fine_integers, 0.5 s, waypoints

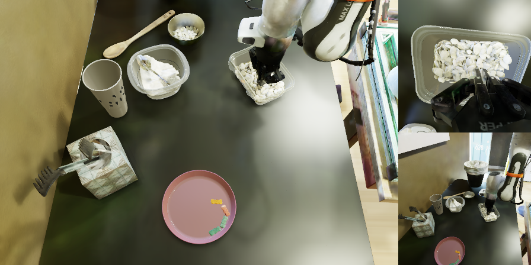R 399 -30 50, -1 0 -100, -59 81 1, 10. Camera 537 537 817, 4 -45 -89, -100 -8 0
39889,-2986,4993,9741,-29808,-63,985

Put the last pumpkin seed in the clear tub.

39788,-2996,5209,9715,-29818,-62,3
